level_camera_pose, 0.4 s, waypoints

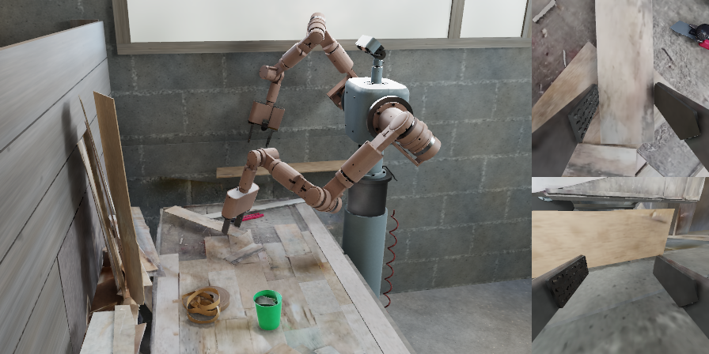R -36 621 2185, -29 96 -4, -95 -29 -11, 82. L -134 820 1675, -29 93 21, 61 0 80, 65. Camera 870, 0 34 94, 100 0 0
R491655796471596496405471489082 L466705669471593521561500580065

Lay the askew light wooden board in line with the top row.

L461705666476593526574501567054
